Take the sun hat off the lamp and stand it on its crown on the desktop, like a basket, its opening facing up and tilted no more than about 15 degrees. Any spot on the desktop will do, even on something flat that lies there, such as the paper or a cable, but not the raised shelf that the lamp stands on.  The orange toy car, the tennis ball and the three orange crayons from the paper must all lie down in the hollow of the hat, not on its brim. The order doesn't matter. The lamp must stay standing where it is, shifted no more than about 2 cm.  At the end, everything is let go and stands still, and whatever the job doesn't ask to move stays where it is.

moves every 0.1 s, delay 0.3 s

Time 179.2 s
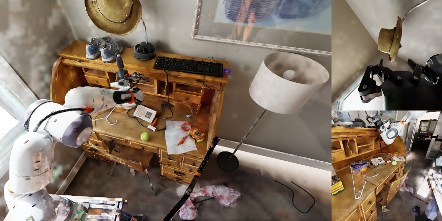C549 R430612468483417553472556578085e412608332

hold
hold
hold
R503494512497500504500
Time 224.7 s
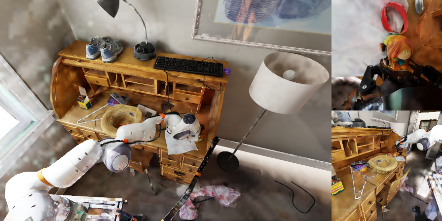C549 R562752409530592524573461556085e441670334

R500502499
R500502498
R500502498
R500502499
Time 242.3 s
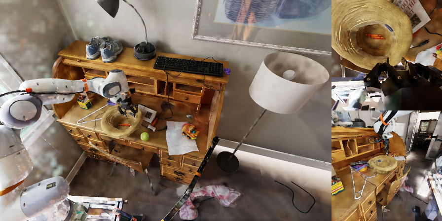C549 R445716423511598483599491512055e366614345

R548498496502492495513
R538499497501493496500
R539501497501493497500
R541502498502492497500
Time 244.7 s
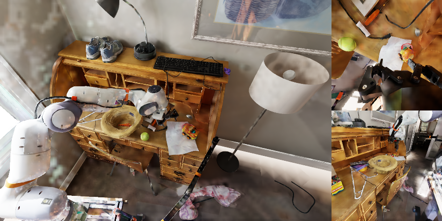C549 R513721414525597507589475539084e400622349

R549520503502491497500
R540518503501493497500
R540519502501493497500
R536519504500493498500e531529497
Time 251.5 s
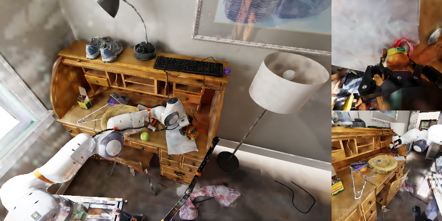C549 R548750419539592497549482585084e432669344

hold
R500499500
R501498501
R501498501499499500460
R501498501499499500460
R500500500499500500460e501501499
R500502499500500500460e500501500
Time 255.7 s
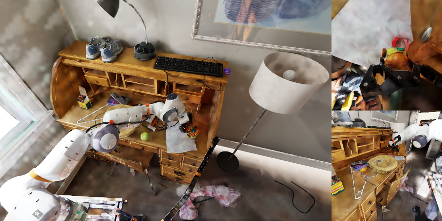C549 R547741419540592496549482585075e427660348

R484497478492514492490
R485496476492514492490
R486494475492514492490
R486495474492514492490
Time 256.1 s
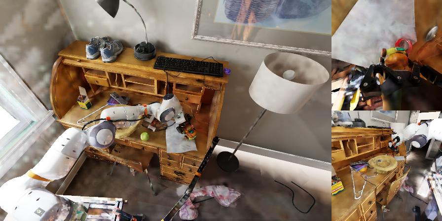C549 R542744416543590488557484580075e421658352

R486495474492514492490
R486497475492513493490
R486499476492513493490
R488502478493511494490
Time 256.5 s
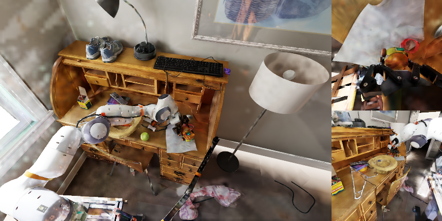C549 R538744412546587480564484575075e416657355

R491504479493510494490
R494506482493508494490
R496507483494507494490
R497507485494507494490
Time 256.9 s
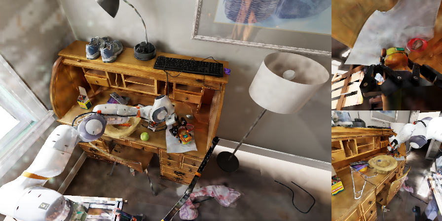C549 R534747407546584472570485570075e411658357

R497506486494506494490
R499502489495505494490
R498501491496504496490
R499501492496504496514
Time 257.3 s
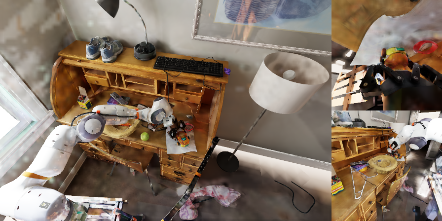C549 R532750405547583469572485567075e409659358

R499501492496504497510
R499501492496504497510
R499500492496504497506
R501498495497502497500
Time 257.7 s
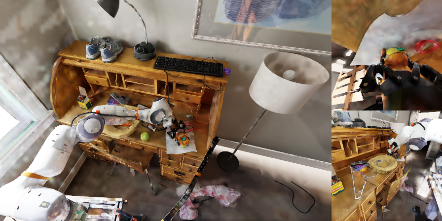C549 R532750405547582468573484567079e408660359

R501497497498501498500
R501497499
R501497500
R501497500
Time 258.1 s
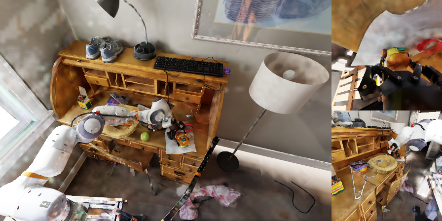C549 R532751403548580465574484565084e408661359

R501498501
hold
R494490506
R488481510
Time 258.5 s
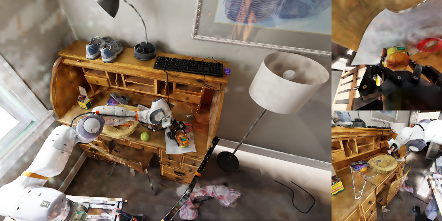C549 R532750403549580464574484565084e407661359

R483470513502501502500
R478463514504502504500
R484464506509504510500
R491468497513506516500
R498476489517507521500
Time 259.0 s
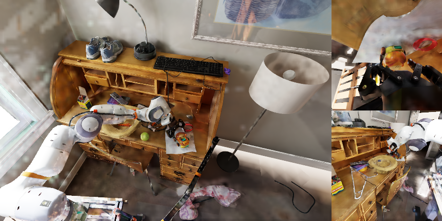C549 R529743407549580464574484565084e406657359

R503484487521506524500
R506488489523505525500
R505489492523505524500
R504489496523505524500
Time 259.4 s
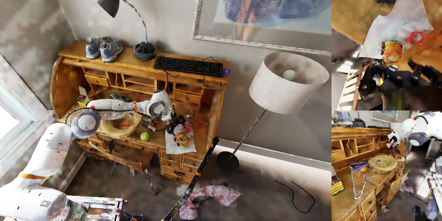C549 R530736404537588469581487558084e409649356

R504488499523505523500
R504489503521504520500
R504489504519502517500
R501493508514500511500
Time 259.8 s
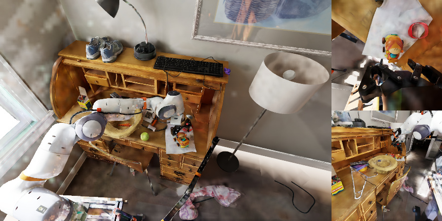C549 R533733397514598484587495549084e420643349

R498496511510499507500
R496498513507498504500
R494499514506498503500
R495499512506498503500
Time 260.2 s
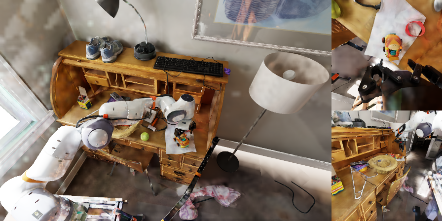C549 R535730395502600495589500545084e428642344

R497499509505499502500
R498499506504499502500
R500498503503499501500
R500498501
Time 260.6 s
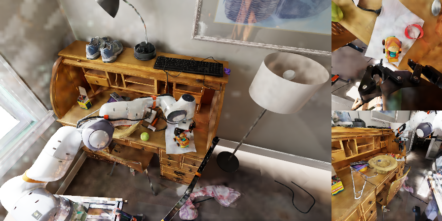C549 R534731398501600497589500546084e428642343

hold
hold
hold
hold
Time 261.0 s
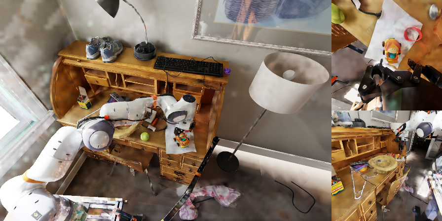C549 R534730398500600500588500547084e429641343

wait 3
R500511498501500499500
R500521498501499497500
R500534499502499496500
R500544500502499494500
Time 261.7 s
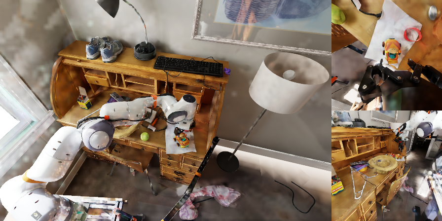C549 R534730398500600500588500547084e429641343

R501543500501499495500
R504540500500499496500
R506531501500500497500
R508524501500500497500
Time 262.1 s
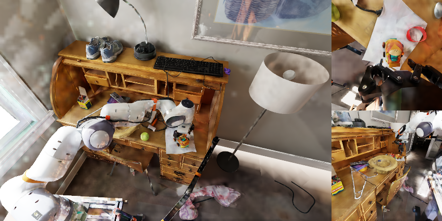C549 R533740398501600502588498547084e428642344

R509517502501500497500
R510511503501500497500
R510508503501499497500
R510506503501499497500
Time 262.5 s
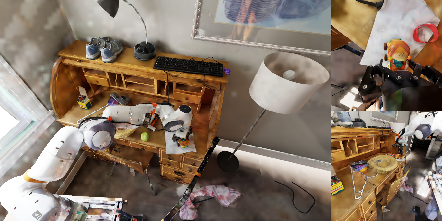C549 R532748398502600502588498547084e427645345

R510505503501500497500
R510505502500500497500
R510505502500500497460
R510505502500500497460
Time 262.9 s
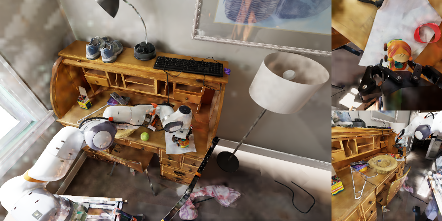C549 R532749398502600502588497548084e428646345

R509505502500500497460
R506504502500500498460
R504504501500500499460
R504504500500500499460
